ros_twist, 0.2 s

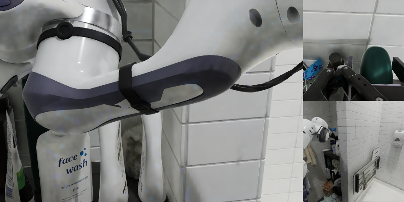R 876 335 203, 79 -19 -58, -23 -97 0, 67. Camera 112 444 459, 85 -37 -37, -40 -92 0

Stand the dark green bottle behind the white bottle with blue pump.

twist: {linear: {x: 0.000, y: 0.000, z: 0.000}, angular: {x: -0.01, y: 0.00, z: 0.01}}
gripper: {position: 0.027}
